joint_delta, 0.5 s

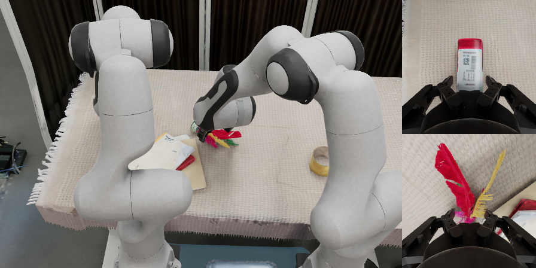R joints 32 31 5 -125 15 170 99, 498 107 25, 15 21 -97, -83 56 -1, 76. L joints 8 30 5 -126 -44 170 11, 577 425 33, 31 -1 -95, -3 -100 0, 85. Camera -516 67 1098, 68 5 -73, 7 -100 0

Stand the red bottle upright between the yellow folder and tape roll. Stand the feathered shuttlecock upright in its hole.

R500497500497498498500501 L500497500497501499500500
